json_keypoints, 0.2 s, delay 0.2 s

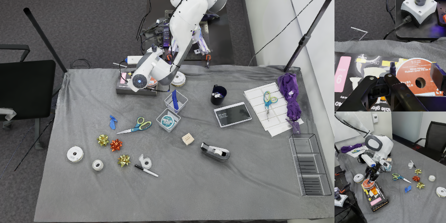R 328 -269 145, -68 0 -73, 1 100 -1, 55. Camera 1221 -157 1392, -45 1 -89, 1 100 0
{"arm": {"points": [409.7, -269.3, 232.9, 327.6, -307.1, 145.4, 328.2, -231.8, 144.8]}}

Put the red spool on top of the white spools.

{"arm": {"points": [418.5, -272.9, 224.6, 333.9, -310.0, 139.4, 333.9, -235.2, 139.6]}}
